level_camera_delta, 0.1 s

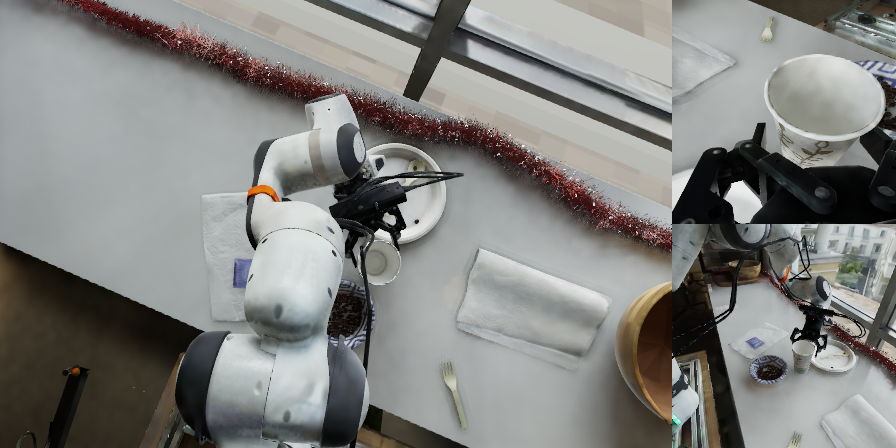R 92 995 15, 31 51 -80, -93 0 -36, 87. Camera 1065, 1 100 8, 100 -1 0

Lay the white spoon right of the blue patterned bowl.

R487477532499500500501
